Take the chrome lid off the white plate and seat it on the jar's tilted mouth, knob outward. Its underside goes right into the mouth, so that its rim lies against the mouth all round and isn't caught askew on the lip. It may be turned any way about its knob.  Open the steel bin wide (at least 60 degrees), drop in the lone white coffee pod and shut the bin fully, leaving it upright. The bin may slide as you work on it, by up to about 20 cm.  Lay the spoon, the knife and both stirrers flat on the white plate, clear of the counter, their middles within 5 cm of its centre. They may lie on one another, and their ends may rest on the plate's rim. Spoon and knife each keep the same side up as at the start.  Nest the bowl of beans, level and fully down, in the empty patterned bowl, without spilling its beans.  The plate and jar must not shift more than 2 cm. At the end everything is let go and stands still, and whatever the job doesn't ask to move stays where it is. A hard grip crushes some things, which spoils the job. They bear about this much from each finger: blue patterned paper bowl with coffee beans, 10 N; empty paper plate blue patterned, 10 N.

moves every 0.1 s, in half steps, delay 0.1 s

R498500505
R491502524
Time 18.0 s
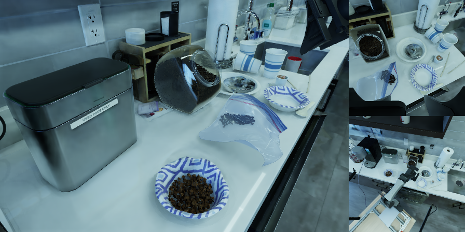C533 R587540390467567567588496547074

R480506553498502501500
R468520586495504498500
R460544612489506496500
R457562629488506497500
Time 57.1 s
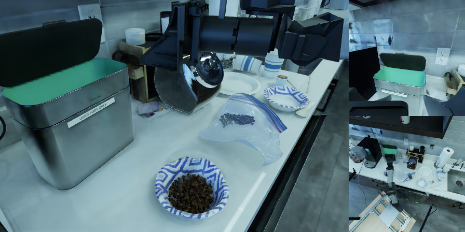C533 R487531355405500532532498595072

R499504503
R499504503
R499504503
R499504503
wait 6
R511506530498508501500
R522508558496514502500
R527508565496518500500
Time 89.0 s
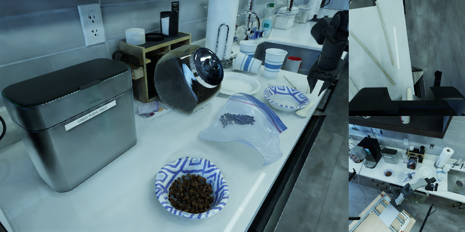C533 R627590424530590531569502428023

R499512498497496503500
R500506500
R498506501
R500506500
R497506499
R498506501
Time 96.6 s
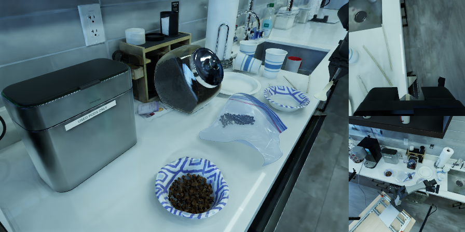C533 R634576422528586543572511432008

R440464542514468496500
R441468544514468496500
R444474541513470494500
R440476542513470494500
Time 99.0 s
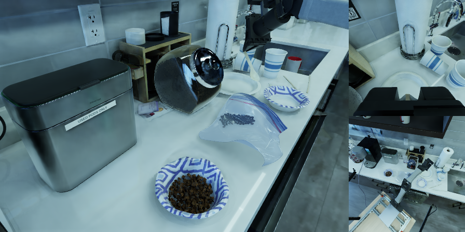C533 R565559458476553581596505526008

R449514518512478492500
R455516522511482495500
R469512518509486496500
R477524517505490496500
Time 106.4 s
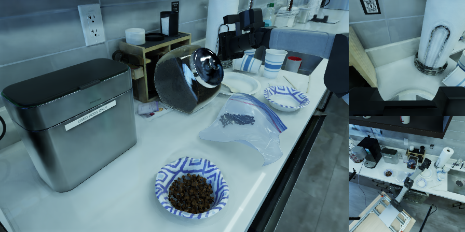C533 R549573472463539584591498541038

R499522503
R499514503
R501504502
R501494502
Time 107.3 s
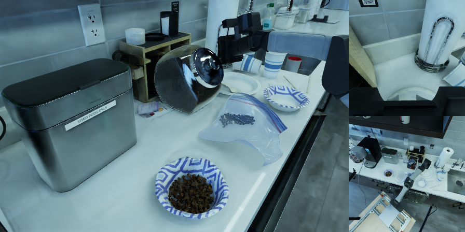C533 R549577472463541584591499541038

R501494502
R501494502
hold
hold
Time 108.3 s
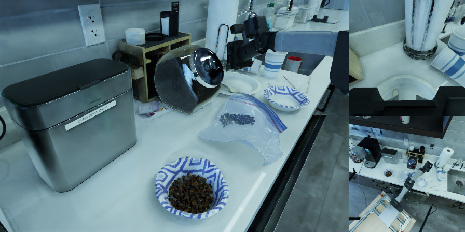C533 R564585469476554581596501528038

R682452412477558503500
R659460405479554503500
R624474410484544503500
R578488430488530503500
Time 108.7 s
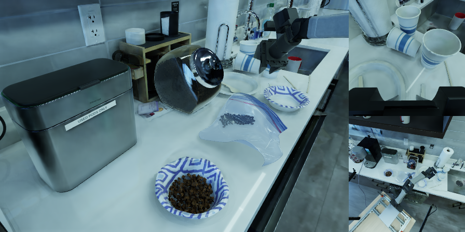C533 R594581456500566575600502498038

R536492453495518502500
R511490471496508502500
R501486478
R497482479
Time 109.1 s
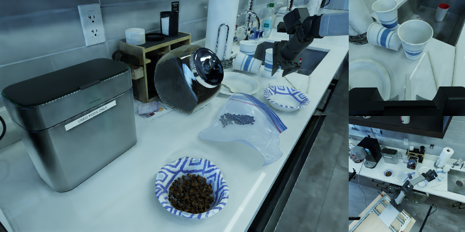C533 R602582451508570571599502487038

R497478484
R497478484
R500482485
R500488489
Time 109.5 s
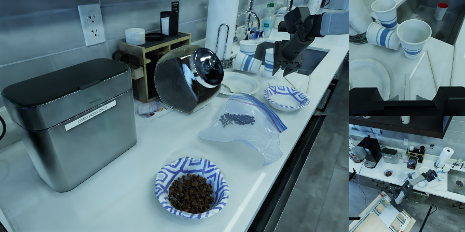C533 R602581450508570571599502487038

R499498494
R498506496
R498508496
R499504498
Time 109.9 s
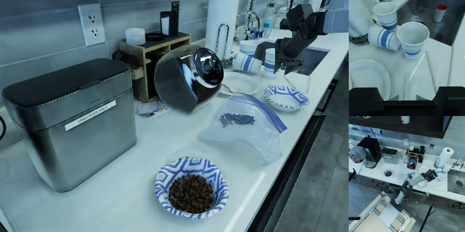C533 R602579449508569572599503487038

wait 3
R498516505497498499500
R496532511493498499500
R497546517490498498500
R497560523488496497500
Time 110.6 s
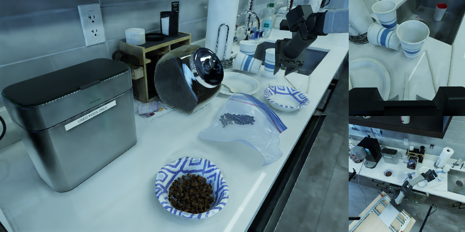C533 R602581449508571570599502487038

R495566528488496497500
R496568526488496497500
R495560524490496498500
R497552523493496499500
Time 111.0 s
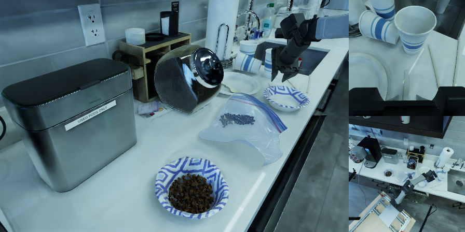C533 R602588450509575566599500487038

R497548519493496499500
R497548517493496499500
R496550515493496499500
R498550514493494499500
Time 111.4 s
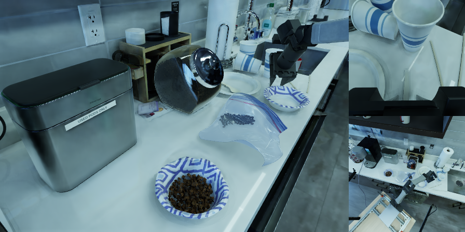C533 R602593450510577564599499487038

R498542514495496498500
R496534515496496500500
R496528515
R498526516
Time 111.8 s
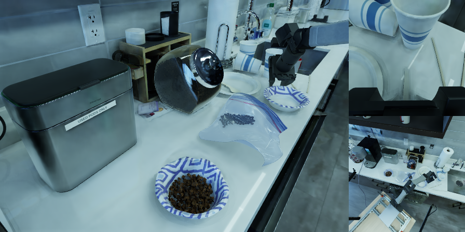C533 R602596450510578562599498487038

R497524517
R497524517
R496522511497496499495
R498514505498496501495
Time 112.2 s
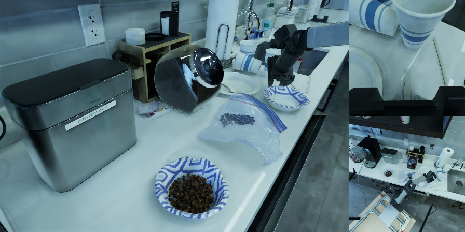C533 R601597452510578562599498487036

R499514503497498499490
R503514501497500499490
R504514498497500499490
R507512497497502497491
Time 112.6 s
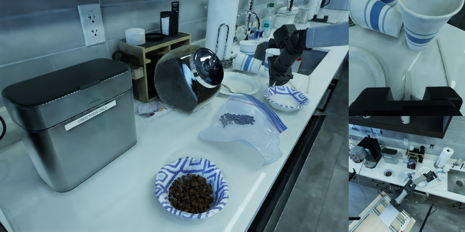C533 R600597452507578562599499490019

R505512496497502499490
R506512495497502497494
R506512495497502497495
R506512495497502497495
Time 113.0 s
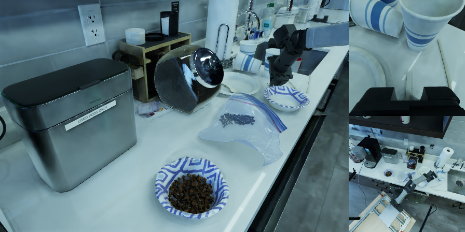C533 R600597453507578563600499490012

R505498498505502498505
R503486503512502497500
R503474497516502497500
R499464487517500499500
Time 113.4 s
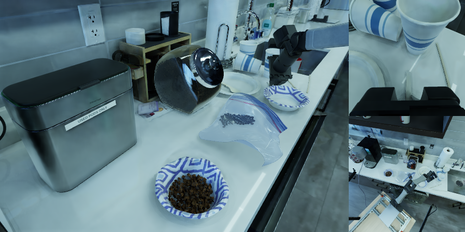C533 R601597455509574567599499489012

R498456486522498499500
R497446488525498498500
R496442482525498498500
R494438476525498498500
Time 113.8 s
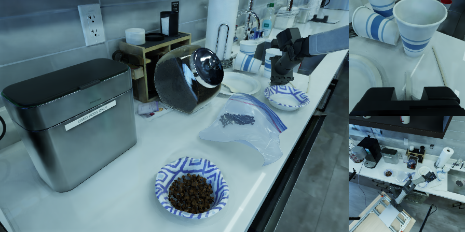C533 R602597455510567574599499487012

R492438477519496498500
R488438483513496501500
R487440510512488501500
R485440531510482502500
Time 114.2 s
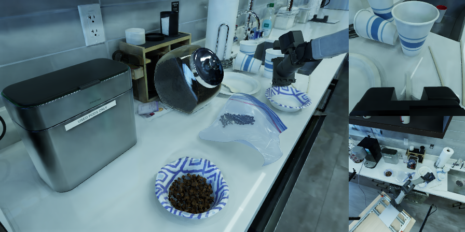C533 R603597453512563576599498486012

R481438546510472502500
R475438557511466504500
R474444549511458504500
R470444542511450504500
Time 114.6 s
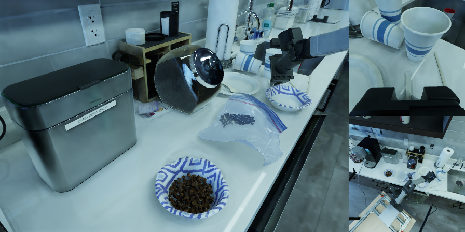C533 R602596458506564577600496496012

R465440533512446503500
R462434532515444504500
R459416525520448504500
R459400521522452505500
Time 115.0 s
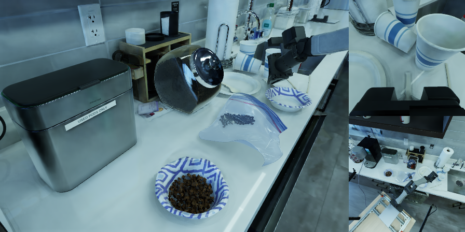C533 R601595463489564576599496517012

R456378513526460504500
R456358509529466507500
R464370507527476506500
R471380504523482507500
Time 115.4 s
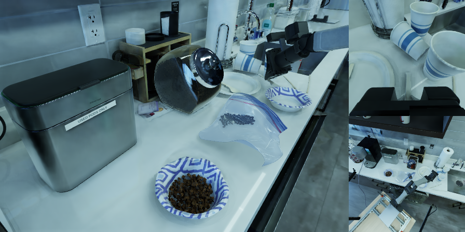C533 R597591465477561576595496532012

R477384503523488507500
R478388505523490507500
R480390505522492505500
R482390504522492505500
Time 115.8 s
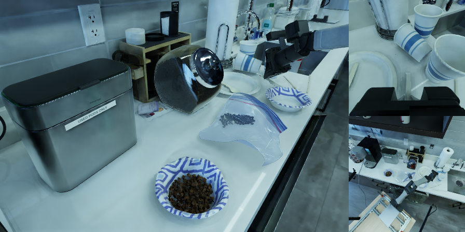C533 R596590465475561575594496535012

R486394504520494506500
R490408502518496505500
R494438501512498503500
R497476499
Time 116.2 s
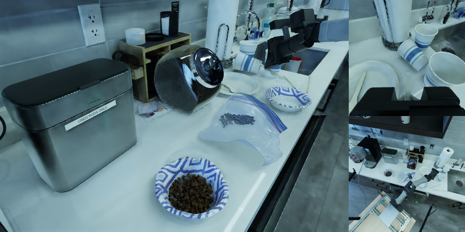C533 R595577466471553580593495537012

R499510498
R499522498
R499522498
R499522498
R499522498
R499520498
R499520498
R500520500
R500520500
R500520500
R471508500496496502500
R443496499498492505500
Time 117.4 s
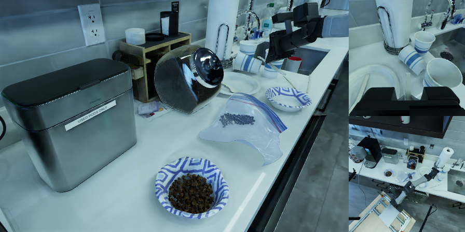C533 R595574466471551581593495537012

R433484502499490507500
R422478511501496508500
R419478521504502509500
R423488524503506507500
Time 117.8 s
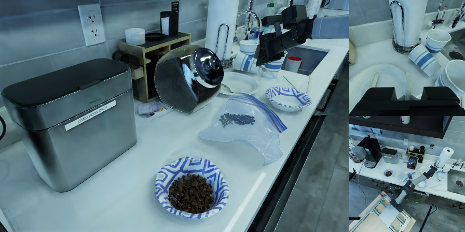C533 R584576466466553578591497542012

R426510516497508503500
R430520509494508501500
R445516509494510501500
R451512509497508499500
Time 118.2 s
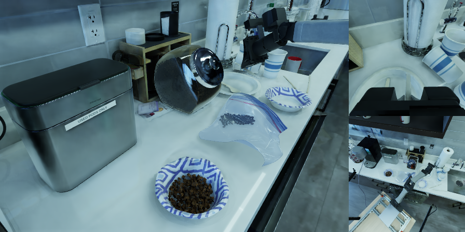C533 R570580466465556575590498543012

R454508510500506500500
R466514511500506500500
R474522511497506499500
R490532511496506500500
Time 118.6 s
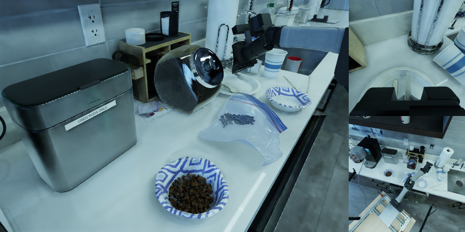C533 R562585466467559573590497543012

R499534512496506500500
R503532512496506500500
R501528513496504500500
R501512513498504501517
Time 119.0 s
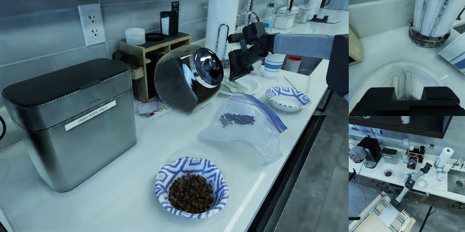C533 R561595466469564570590497543012

R500496511502504504517
R500486511504504505510
R501486508504504505500
R501488508
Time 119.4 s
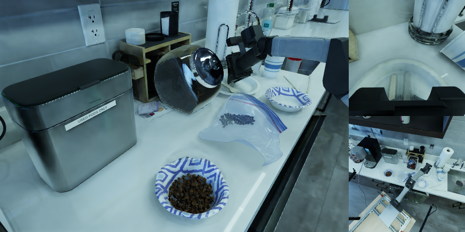C533 R561596467469564571591497542028

R502492504
R503492503
R511456504506504504500
R518420507513504505500
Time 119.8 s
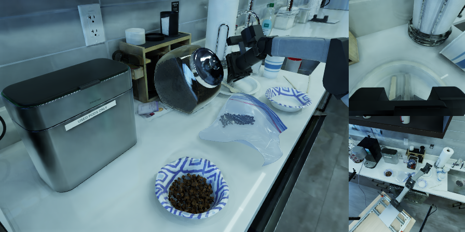C533 R561595467469564571591498541028

R537382503519506509500
R553344501526508510500
R549354502524508509500
R558346498526510508500
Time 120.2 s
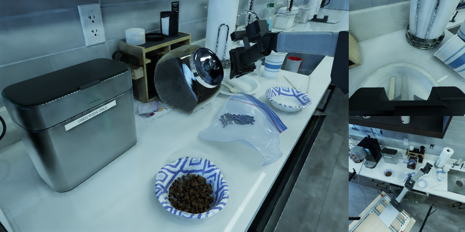C533 R564587467469559574592498539028

R564358487524510509500
R574366474523510507500
R583360470526512508500
R586354462526512508500
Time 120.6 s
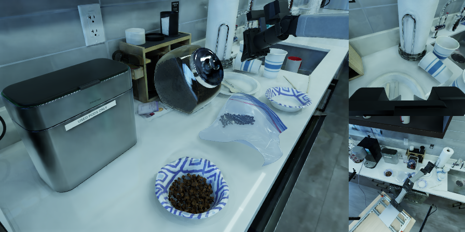C533 R573569465471550582594498534028

R583354454527512507500
R579364447527512506500
R579378441525512506500
R555416456517508503500
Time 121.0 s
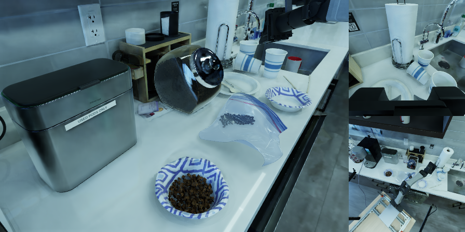C533 R585551459475538589596498528028

R534448474510504502500
R515474489
R509488491
R509486491
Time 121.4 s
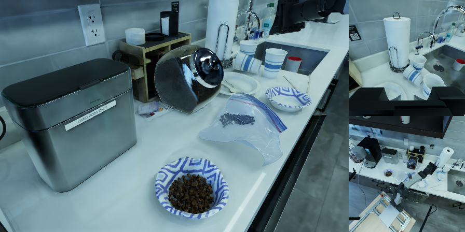C533 R590544456477533592597498526028

R509486491
R509484491
R507480492
R504478494
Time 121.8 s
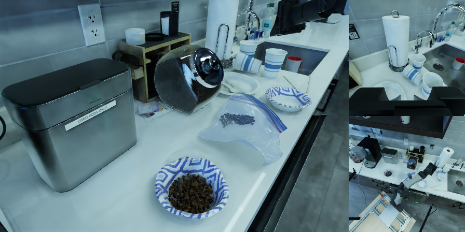C533 R591544456477533591597498525028

R500484496
R499496498
hold
R498504501
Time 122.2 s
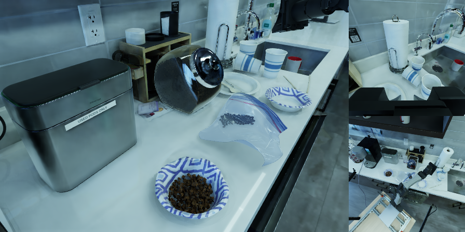C533 R591541455477532592597498525028

hold
hold
R498504501
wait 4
R521522513494510501500
R580572541480534505500
R660640569463568510500
R737704585452600515500
R685666562464582512500
R689662536467586510500
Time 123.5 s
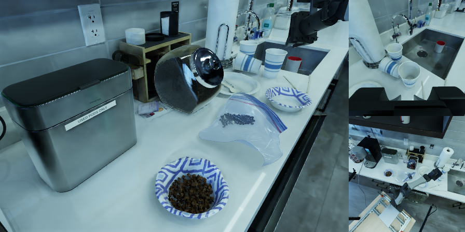C533 R616562462504549587600502494028

R675626520477584508500
R646596518487572506500
R599564511495550502500
R547530507501530502500
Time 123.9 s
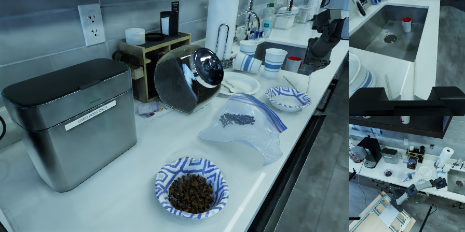C533 R642584463533563570590500457028

R512502512504514500500
R496498515504508500500
R496500515504506500500
R494500516504504500500
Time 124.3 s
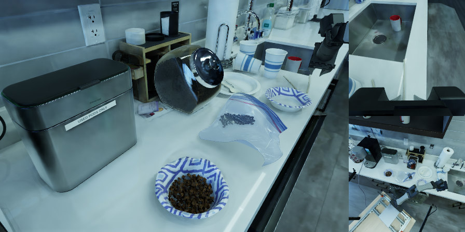C533 R647585462539563567587500450028

R494508511
R497512508
R500512504
R501506502
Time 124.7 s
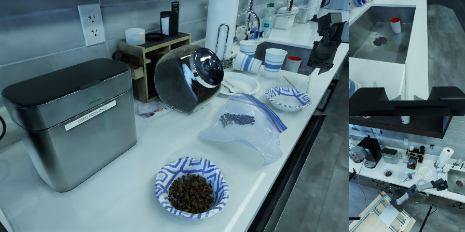C533 R646585464539562568586501449028

hold
hold
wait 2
R502510510498498501500
R504522518494496501500
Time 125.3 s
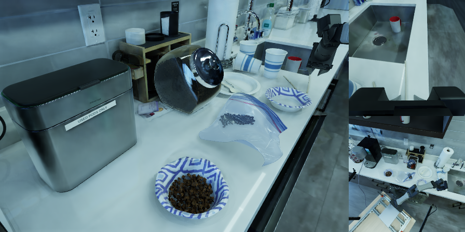C533 R646586464540562568586501449028

R505534522491496500500
R507548516489494500500
R506550508489494500500
R503544503489494500500
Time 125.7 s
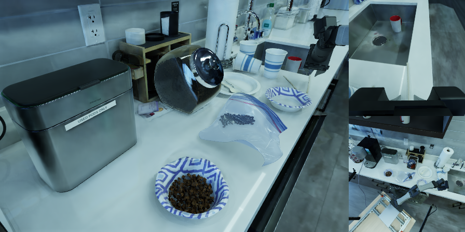C533 R646590468539563567586501449028

R502536499489494500500
R504532498489496500500
R503534497490496502500
R504538494492496501500
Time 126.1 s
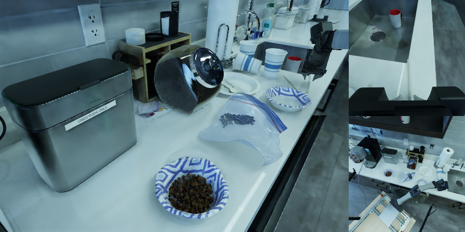C533 R646595469539565565586499449028

R503532492492496501500
R503526492492496501500
R502526490492496501500
R500526491492496501500
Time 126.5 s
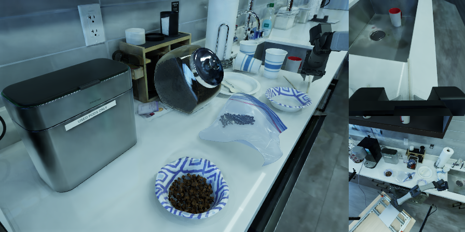C533 R646596469539566565586499449028

R502524490492496501500
R503522492492496501500
R501522493494496501495
R504514494496498500495
